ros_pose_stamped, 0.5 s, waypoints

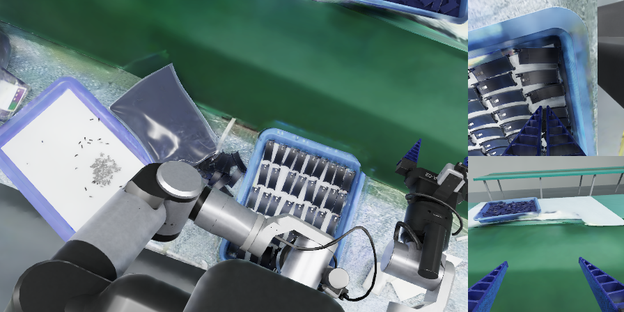R 543 -301 137, 97 -1 -24, -1 -100 -1, 103. L 203 -83 24, 0 -3 -100, -98 19 -1, 8. Camera 135 22 1155, 22 9 -97, 38 -93 0
right_pose: {position: {x: 0.5431, y: -0.3015, z: 0.1367}, orientation: {x: 0.789, y: -0.008, z: 0.615, w: 0.000}}
right_gripper: {position: 0.1034}
left_pose: {position: {x: 0.2031, y: -0.0834, z: 0.0244}, orientation: {x: 0.636, y: -0.772, z: 0.011, w: 0.008}}
left_gripper: {position: 0.0083}

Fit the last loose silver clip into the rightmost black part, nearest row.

right_pose: {position: {x: 0.5432, y: -0.3013, z: 0.1370}, orientation: {x: 0.789, y: -0.008, z: 0.615, w: 0.000}}
left_pose: {position: {x: 0.2033, y: -0.0838, z: 0.0232}, orientation: {x: 0.634, y: -0.773, z: 0.011, w: 0.007}}
left_gripper: {position: 0.0026}
